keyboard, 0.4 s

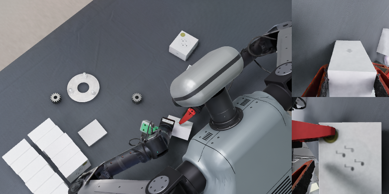R 144 1314 531, -64 59 -50, 23 76 61, 91. L 86 1315 494, 21 77 60, 26 -64 73, 46. Camera 1390, 0 90 43, 100 0 0

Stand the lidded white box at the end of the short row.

R> d9 r9 w7 L> a4 r17 s15 x46
